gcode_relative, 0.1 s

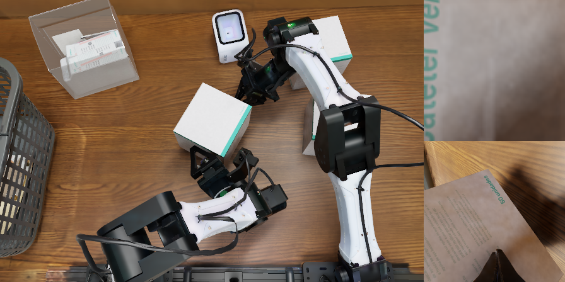R 400 -6 116, -31 69 -65, 7 -67 -74, 0. L 266 79 124, 83 49 -28, -14 -30 -94, 62. Camera 30 24 915, 33 3 -94, -1 -100 -4

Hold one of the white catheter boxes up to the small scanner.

T1 G91 G1 X-8.1 Y6.3 Z-10.6 A0.5 B2.3 C0.5 S0.0
T2 G91 G1 X-3.2 Y0.2 Z-8.7 A0.3 B-0.5 C0.4 S61.9
